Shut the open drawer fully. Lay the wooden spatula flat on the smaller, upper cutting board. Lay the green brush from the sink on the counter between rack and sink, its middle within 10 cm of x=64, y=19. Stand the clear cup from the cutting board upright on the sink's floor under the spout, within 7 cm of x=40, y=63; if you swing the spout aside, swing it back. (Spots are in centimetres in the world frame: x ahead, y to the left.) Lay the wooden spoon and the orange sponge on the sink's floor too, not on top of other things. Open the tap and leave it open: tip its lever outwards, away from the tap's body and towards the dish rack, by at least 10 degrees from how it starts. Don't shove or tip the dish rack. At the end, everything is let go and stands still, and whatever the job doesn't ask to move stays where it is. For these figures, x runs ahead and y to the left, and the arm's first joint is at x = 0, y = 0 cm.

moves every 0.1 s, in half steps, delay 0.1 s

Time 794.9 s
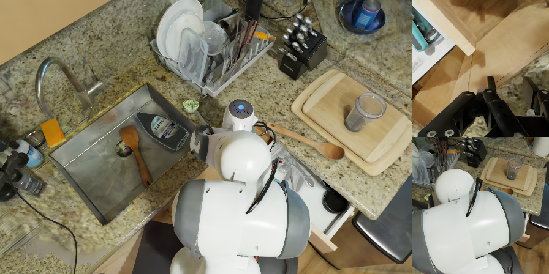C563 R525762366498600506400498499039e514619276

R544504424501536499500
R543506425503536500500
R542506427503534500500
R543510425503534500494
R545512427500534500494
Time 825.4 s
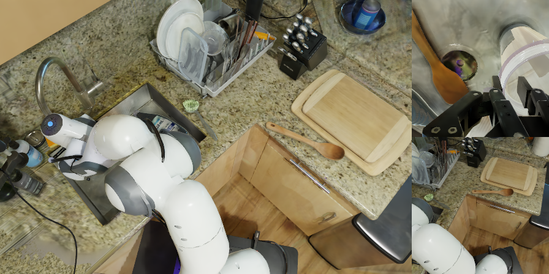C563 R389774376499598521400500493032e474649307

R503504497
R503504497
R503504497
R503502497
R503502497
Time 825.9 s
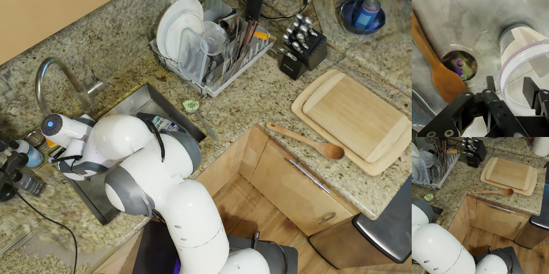C563 R389774376499598521400500493041e474648307

R503500497
R503500497
R503500497
R501488496
R503476494
R506448497499498499500
R511422497496496499500
R526412511493488499500
R542412523487482496500
R561438538484476493500
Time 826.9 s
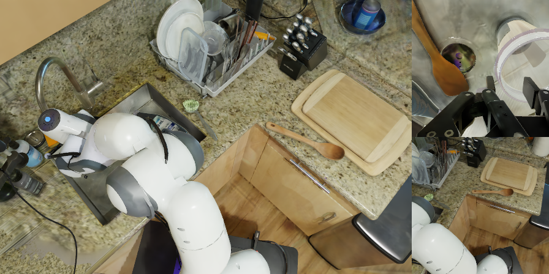C563 R389766378497598521400499491041e477646306

R571466545481472493500
R572500540480470495508
R569522532479470496508
R563544518480472498505
R560558507480474498500
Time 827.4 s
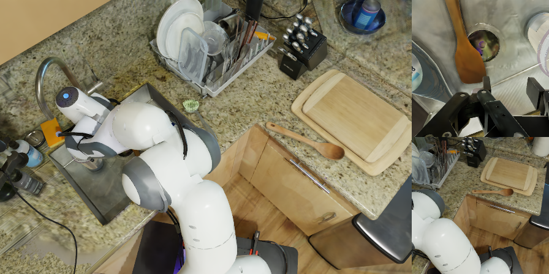C563 R403763387498599515403502476049e485644309

R554560498480476498500
R552564491482478499500
R551566487483480500500
R548564487486480500500
R541566492487482502500
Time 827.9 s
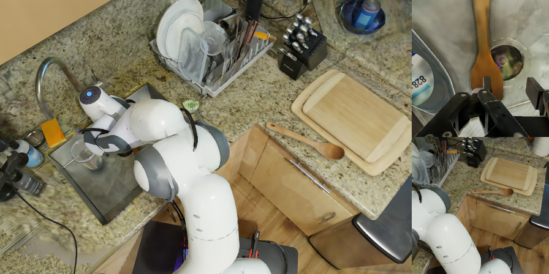C563 R415776388501600506407503465048e489649314

R532564495490484502500
R525558499493486502500
R520552499494488503500
R514536502497490503500
R507528504497492503500
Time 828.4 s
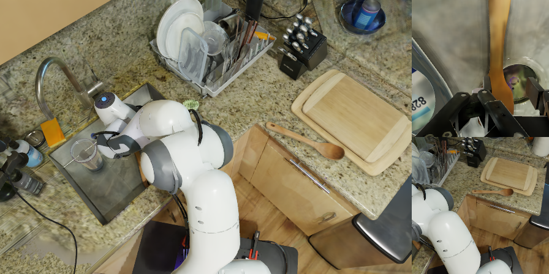C563 R422788386501600501409501459048e491654318

R503522506499492501500
R500520506499494501500
R499520507500494503500
R497520509500494503500
R497520509
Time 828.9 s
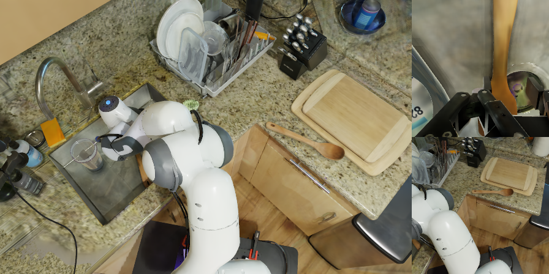C563 R423792386501600500410501457048e492657320

R497518509
R496512510
R496506510
R495502511
R495500511
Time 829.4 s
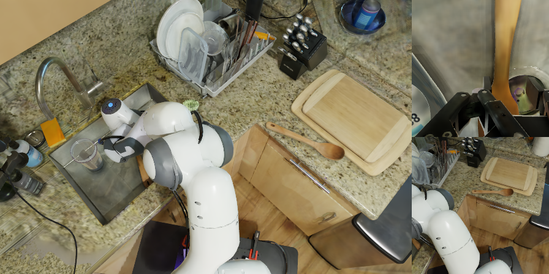C563 R424795385500600500410500457048e492658321

R495500511
R495500511
R495500511
R495500509
R496502504
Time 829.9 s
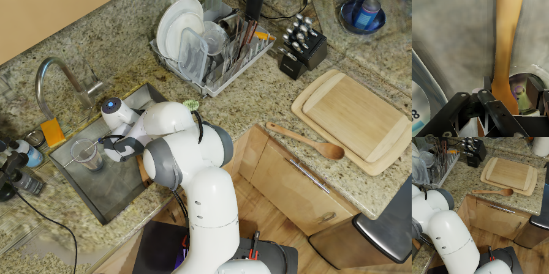C563 R424795386500600501410500456048e492658321

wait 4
R501498499
R503498497
R503498497
R503498497
R503498497
R503508497
R504520496
R504534496499502499500
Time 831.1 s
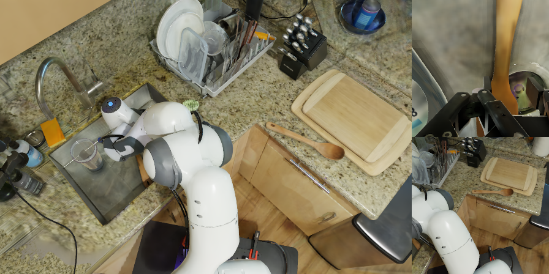C563 R423796387500600501411500455048e491660322

R501542496
R499544499500504500500
R494538503
R492530506
R490526507504504504500
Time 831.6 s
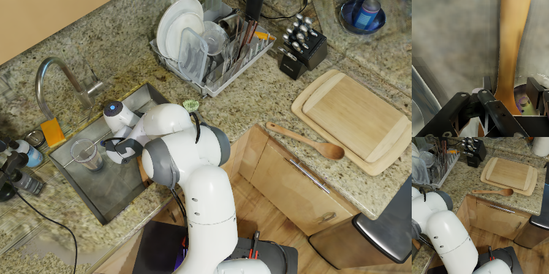C563 R425802385502600498411501455048e490663323

R490524507504504504500
R492524509504504504500
R492524509503504503500
R492522509504504501500
R492516509506504503500
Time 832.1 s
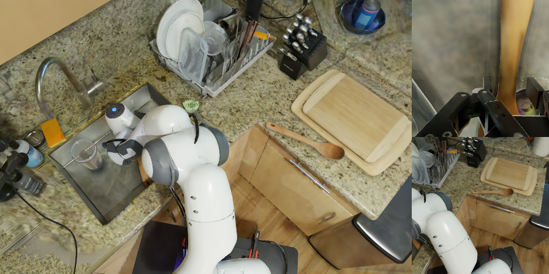C563 R425806385501600498410500456048e489665324

R490510507506502503500
R492506509506502503500
R493504507
R493504507
R495506506
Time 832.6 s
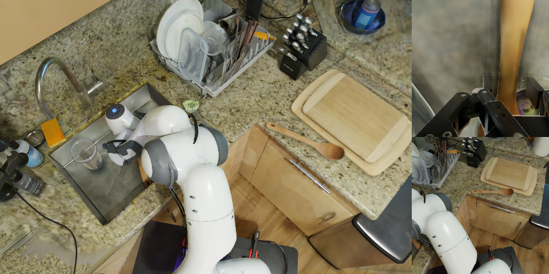C563 R424807386501600499410500456048e489666324

R497504503
hold
hold
hold
hold
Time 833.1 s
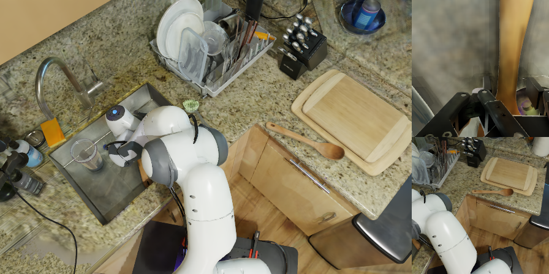C563 R424808386500600500410500457048e489667324

R500500500500500500460
R500500500500500500460
R501500499500500500460
R501500499500500500465
R501500499500500500475
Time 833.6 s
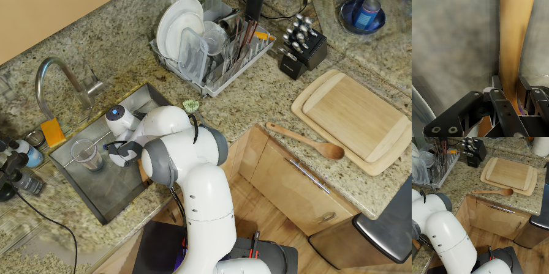C563 R424807386500600500410500457025e489666324

R501500499500500500476
R501500499500500500476
R501500499500500500476
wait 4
R500488497
R500476497
R500434486498506496490
R498392476498512493490
R501370470498514490490
R510362466497512489490
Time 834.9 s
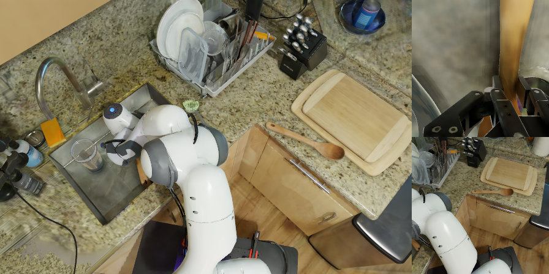C563 R422802387500600502409501459025e489663323

R526356478497508489490
R539354493495504490490
R558356508494498492490
R573360519494492495490
R592374516493486496490
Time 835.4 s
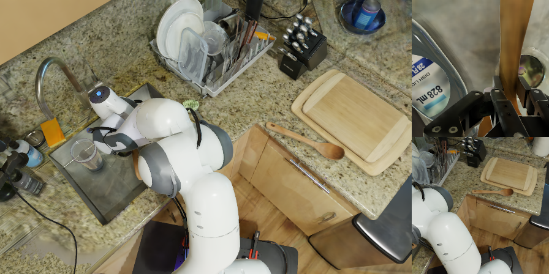C563 R425777390506600504407507464025e492649315

R606386510493484499490
R609410490493486499490
R605430476493486499490
R598444463493488499490
R595454455493488499490
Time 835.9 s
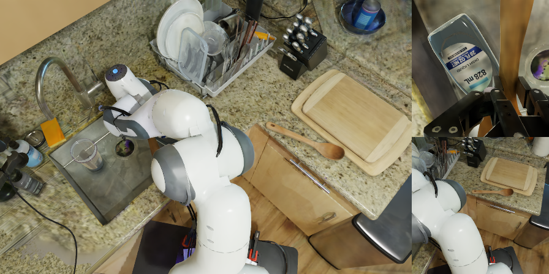C563 R443760397506600505409508459025e501639308

R592458452494490500490
R592460452496490502490
R593462453496490502490
R595466452497492503490
R592468452497492503490
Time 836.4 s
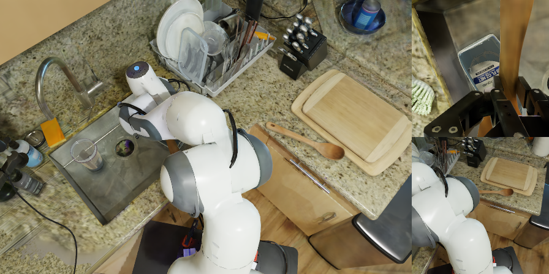C563 R461755393507600503411508456025e507632300

R592470452499492501490
R592472452499492501490
R589472452499492501490
R589474455500492503490
R589474458500494503490
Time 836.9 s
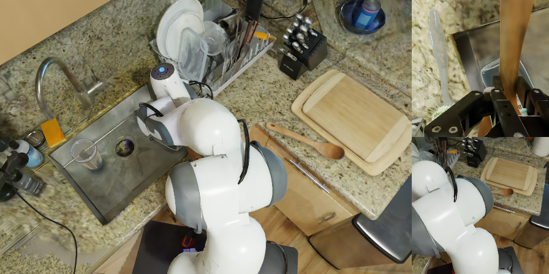C563 R479753389507600503411507454025e510626292

R589476458500494503490
R591478462499494501490
R592478463499492501490
R591478468500492503490
R593480472500494503490
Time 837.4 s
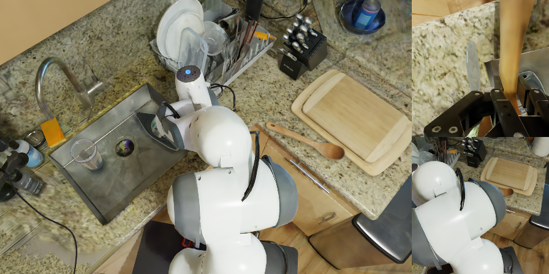C563 R497750385507600502412507453025e512622284

R591480476501494501490
R590480478501494501490
R587480483500494503490
R589478487500494503490
R587478492500494503490
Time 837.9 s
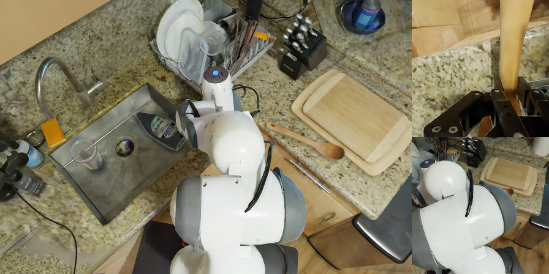C563 R516749383507600502412507453025e514621280

R586478496500492503490
R585478503502492504490
R584476510500494506490
R584474516500494506490
R583476520500494506490
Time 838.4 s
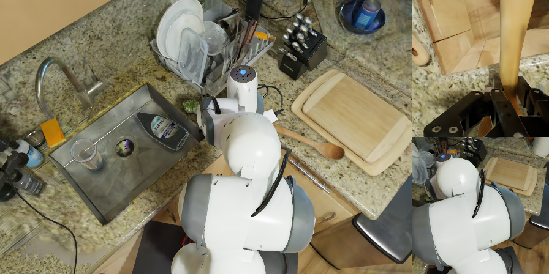C563 R535746383507600503412508452025e517621279

R581480522497494506490
R580484523496494507490
R581484524495494509490
R580484526495492509490
R581484527495492509490
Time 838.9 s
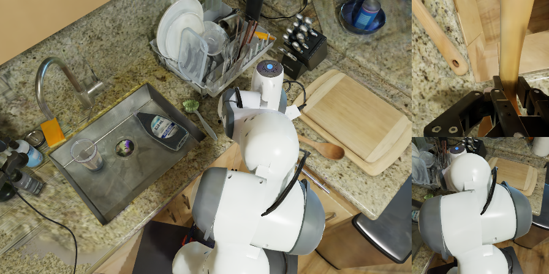C563 R553743386508600504413509452025e522622281

R583484529496494507490
R583484529496494507490
R584484527496494507490
R584486527496492507490
R586486529496492507490e538530536
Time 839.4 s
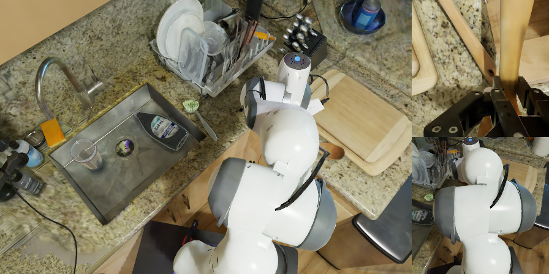C563 R570740390507600504412508452025e528625284

R587490527496492507490e541532538
R586492529496492507490
R580494532496492507490
R579498533497492509490
R582500533497492509490
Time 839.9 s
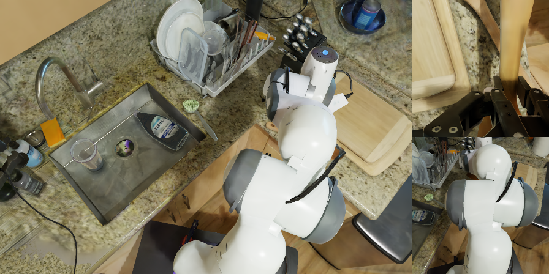C563 R589738392508600503413508451025e535630289

R583502532497492509490
R587506530497494509490
R590510530499494507490
R590512530499492507490
R590516527499492507490
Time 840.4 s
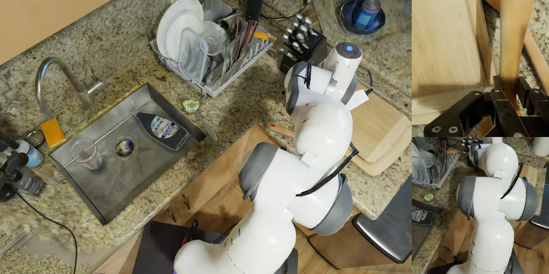C563 R606739396508600503413508451025e543637295

R591518528499492507490
R591520528500492506490
R591524528500492506490
R591526526499492504490
R591528526499492504490
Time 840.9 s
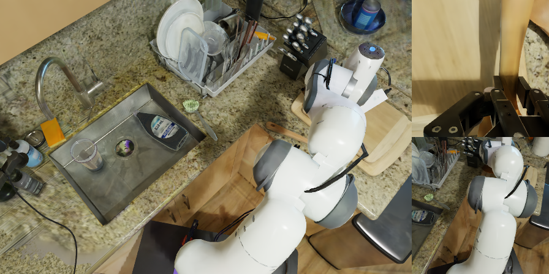C563 R623742399507600504413508451025e552648300

R588536526499492504490
R583538526500492506490
R563534521500492506490
R546538518502492504490
R532538513502492504490
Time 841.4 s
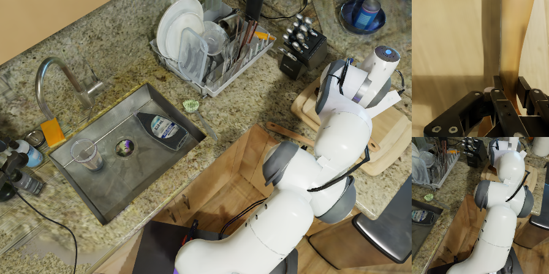C563 R638749401508600503414508450025e559663305

R523536511500492506490
R517530508499494504490
R511526505499494504490
R506522503499494504490
R501518501499494504490
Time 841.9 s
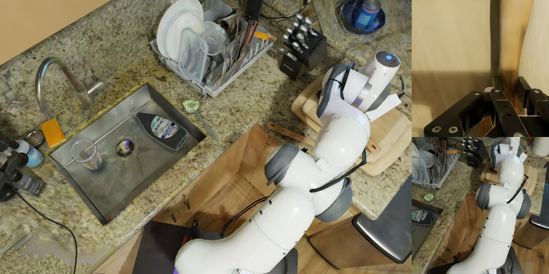C563 R642755403508600504414508450025e561671308

R499516501499494504490
R499514501500494503490
R499516501500492503490
R499512504500492503490
R499508504502494504490
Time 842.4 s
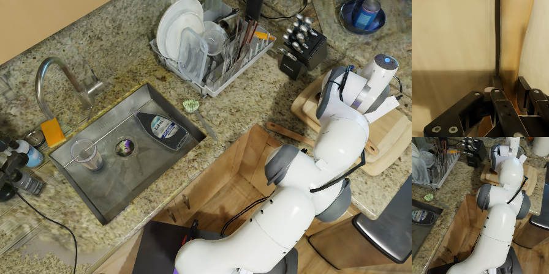C563 R642759402507600503414507450025e562673308

R500504506503494503490
R500502506503494503490
R500502506503494503490
R500502506503494503490
R500502506503494503490
R499502504
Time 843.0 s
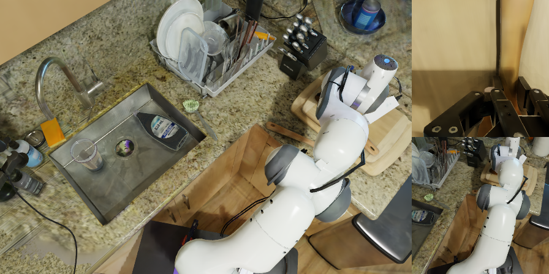C563 R642759402507600503415508448025e562673308

R499502504
R497502503
R497502503
hold
hold
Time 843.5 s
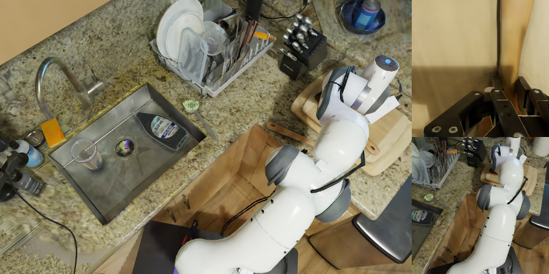C563 R642759403506600504416507447025e562674308

hold
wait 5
R499500499497500500522
R499500499497500500522
R500500497497500500522
R500498497497500500514
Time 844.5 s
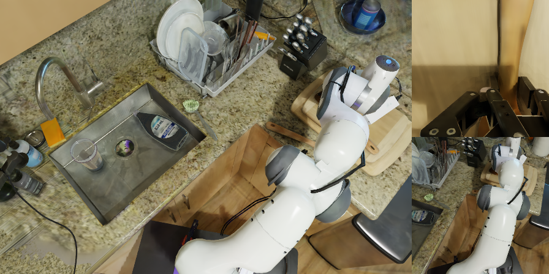C563 R642760403506600504415507447037e563675308

R500498497499500499505
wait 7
R500488497
R498476496
R488454489497496500500
R475434482497492500500
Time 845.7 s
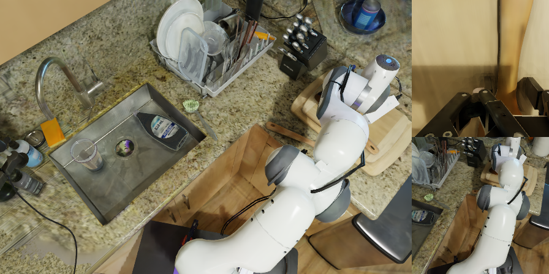C563 R642758404506600504416507447047e562674308

R452430466496484504500
R429434453495476506500
R416444443493474507500
R406458436493470507500
R402468432495468506500
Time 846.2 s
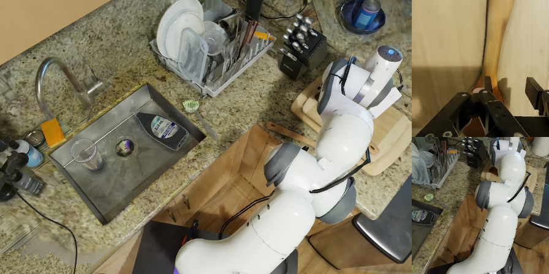C563 R635747401504600503422505438047e559662304

R402478432496468507500
R402486429497468506506
R400492428499466504506
R403494431499466504500
R403504434499468501500
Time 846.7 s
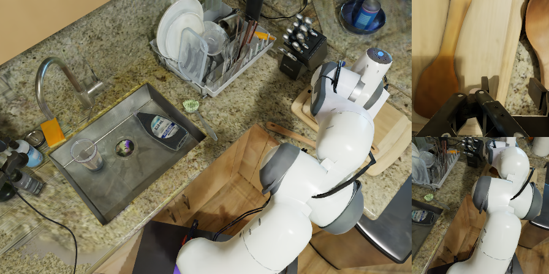C563 R620744392500600500436500423053e553646297

R406512436501470501500
R431510451503478500500
R443520455503482500500
R455524463503484500500
R461528469504486501500
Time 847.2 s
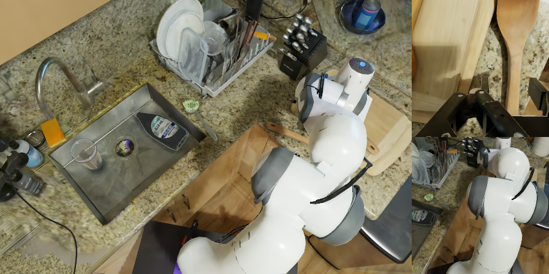C563 R607747384500600498449498414053e548637291

R467522477506488500500
R477520484506492500500
R483516489504496498500
R487514493
R491512495
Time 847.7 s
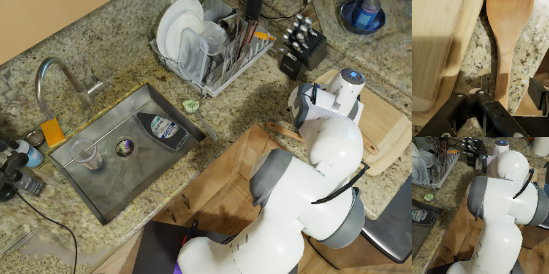C563 R603753381499600498453498411053e547635289

R493512496
R494514497
R497516497504498498500
R499512499
R501508501
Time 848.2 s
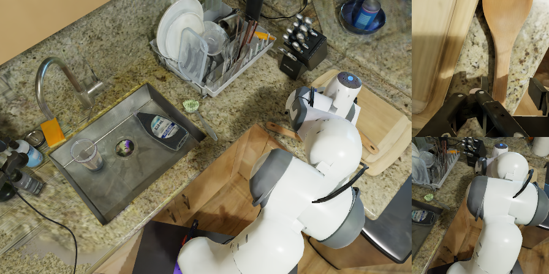C563 R601756380499600499454498411053e547635289

R503504503
R503502503
R503502503
R503502503
hold
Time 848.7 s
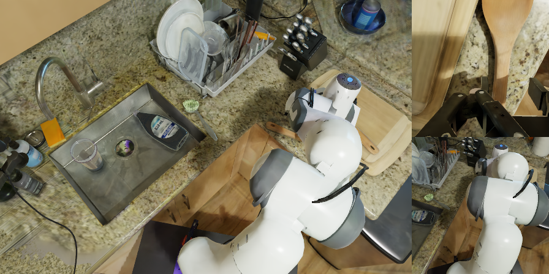C563 R601756380499600499454499411053e547635289

hold
hold
hold
hold
hold
